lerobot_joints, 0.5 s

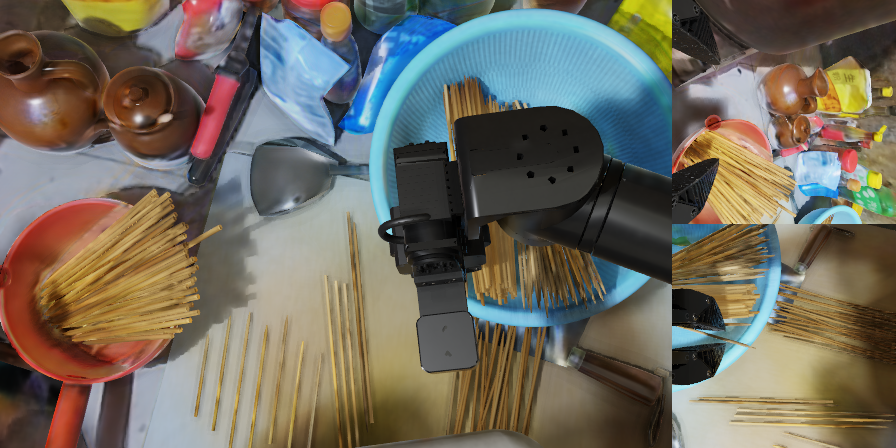R joints -75 -27 92 -99 21 -28 93, 359 -61 133, 1 -17 -99, -21 96 -17, 12. L joints 33 7 60 -139 0 45 -76, 265 451 210, 74 -29 -60, -36 -93 1, 92. Camera 152 30 1093, 24 3 -97, 12 -99 0
{"right_j1.pos": -75.4, "right_j2.pos": -27.0, "right_j3.pos": 91.8, "right_j4.pos": -99.2, "right_j5.pos": 21.2, "right_j6.pos": -28.2, "right_j7.pos": 92.6, "right_grip.pos": 13, "left_j1.pos": 33.2, "left_j2.pos": 7.5, "left_j3.pos": 59.9, "left_j4.pos": -139.0, "left_j5.pos": -0.1, "left_j6.pos": 44.7, "left_j7.pos": -75.8, "left_grip.pos": 100}

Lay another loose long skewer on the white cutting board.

{"right_j1.pos": -81.5, "right_j2.pos": -25.7, "right_j3.pos": 97.7, "right_j4.pos": -94.1, "right_j5.pos": 14.8, "right_j6.pos": -31.1, "right_j7.pos": 90.1, "right_grip.pos": 14, "left_j1.pos": 33.2, "left_j2.pos": 7.5, "left_j3.pos": 59.9, "left_j4.pos": -139.0, "left_j5.pos": -0.1, "left_j6.pos": 44.7, "left_j7.pos": -75.8, "left_grip.pos": 100}
